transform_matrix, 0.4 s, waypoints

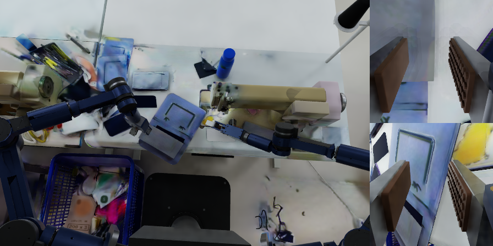R 442 -83 70, 40 70 -59, -8 -62 -78, 30. L 409 220 41, 0 0 -100, 44 90 0, 31. Camera 144 20 1174, 26 1 -97, 5 -100 0
right matrix: 0.913 -0.080 0.401 0.442 -0.362 -0.615 0.701 -0.083 0.191 -0.784 -0.590 0.070; gripper: 0.030
left matrix: -0.898 0.440 0.000 0.409 0.440 0.898 0.002 0.220 0.001 0.002 -1.000 0.041; gripper: 0.031

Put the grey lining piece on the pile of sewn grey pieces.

right matrix: 0.912 -0.080 0.402 0.442 -0.363 -0.616 0.699 -0.082 0.191 -0.784 -0.591 0.070; gripper: 0.032
left matrix: -0.896 0.444 0.000 0.409 0.444 0.896 -0.004 0.220 -0.002 -0.004 -1.000 0.020; gripper: 0.032
